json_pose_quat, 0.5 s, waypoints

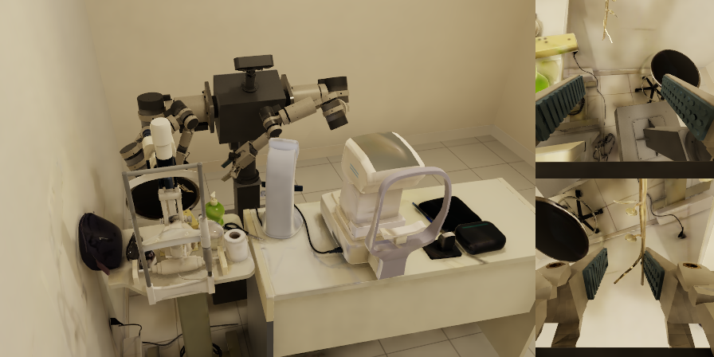R 180 -376 126, -19 -33 -93, 94 -35 -7, 35. L 207 -162 140, -24 -68 -70, -97 15 18, 75. Camera 1888 -385 1265, -80 20 -56, 24 97 0
{"right": {"position": [0.180, -0.376, 0.126], "rotation": [0.082, 0.802, 0.566, -0.174], "gripper": 0.035}, "left": {"position": [0.207, -0.162, 0.140], "rotation": [0.344, 0.624, -0.677, 0.184], "gripper": 0.075}}

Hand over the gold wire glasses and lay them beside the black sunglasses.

{"right": {"position": [0.255, -0.433, 0.116], "rotation": [0.110, 0.964, 0.233, -0.061], "gripper": 0.000}, "left": {"rotation": [0.344, 0.625, -0.676, 0.184], "gripper": 0.076}}
